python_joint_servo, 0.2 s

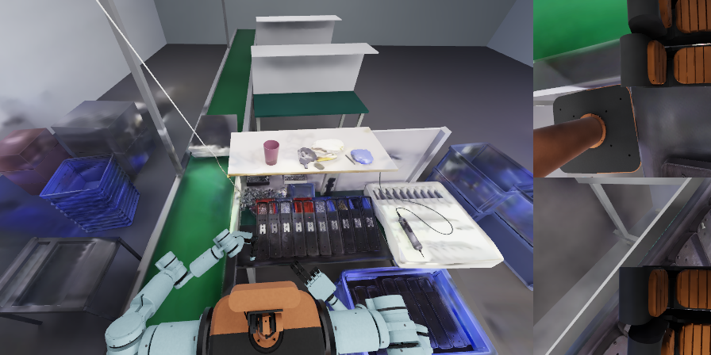R joints 94 -53 15 75 -137 -68 -40, 269 -224 44, 45 2 -89, -86 -26 -44, 145, tips -79 -43 124, -126 -204 92, -100 -217 87, -14 -82 62, 5 -92 53. L joints -142 -95 -35 77 -6 -83 137, 415 80 98, -67 7 -74, 72 30 -63, 141, tips -81 50 120, -117 209 88, -89 217 88, -12 83 62, 8 91 52. Camera -84 0 1219, 68 -4 -73, -6 -100 0
right.servo_j([1.647, -0.922, 0.256, 1.304, -2.385, -1.186, -0.704])
right.gripper.move(0.145)
right.move_thumb(-0.079, -0.043, 0.124)
right.move_index(-0.126, -0.204, 0.092)
right.move_middle(-0.100, -0.217, 0.087)
right.move_ring(-0.014, -0.082, 0.062)
right.move_little(0.005, -0.092, 0.053)
left.servo_j([-2.478, -1.657, -0.618, 1.351, -0.109, -1.457, 2.383])
left.gripper.move(0.141)
left.move_thumb(-0.081, 0.050, 0.120)
left.move_index(-0.117, 0.209, 0.088)
left.move_middle(-0.089, 0.217, 0.088)
left.move_ring(-0.012, 0.083, 0.062)
left.move_little(0.008, 0.091, 0.052)

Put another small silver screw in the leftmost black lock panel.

left.servo_j([-2.474, -1.656, -0.612, 1.355, -0.101, -1.459, 2.375])
left.gripper.move(0.140)
left.move_thumb(-0.081, 0.051, 0.120)
left.move_middle(-0.089, 0.216, 0.089)
left.move_little(0.008, 0.092, 0.053)
